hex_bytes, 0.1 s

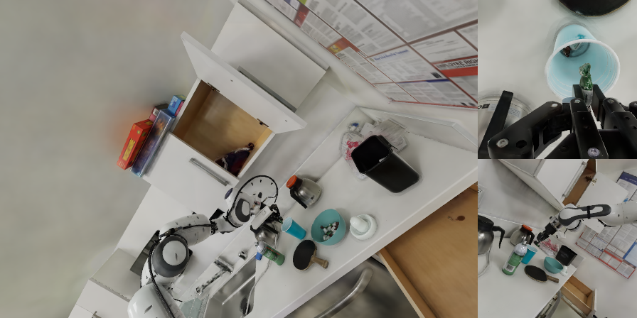R -276 470 999, 4 97 25, -98 -1 18, 14. Camera 637, -13 9 99, 57 82 0

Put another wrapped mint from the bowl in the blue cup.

8237FF8758017F87F6FE8
